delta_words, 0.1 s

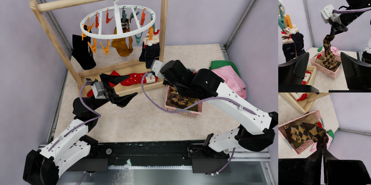R 152 609 417, -6 62 79, 40 -71 58, 4. L -63 599 365, 85 -41 32, 39 9 -92, 83. Camera 955, -4 88 48, 100 4 0

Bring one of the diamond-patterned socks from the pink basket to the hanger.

R left 36 up 7 near 12 tipnear 10 tipleft 14 close 4 L right 19 down 8 away 4 tipaway 13 ccw 7 tipleft 5 open 1
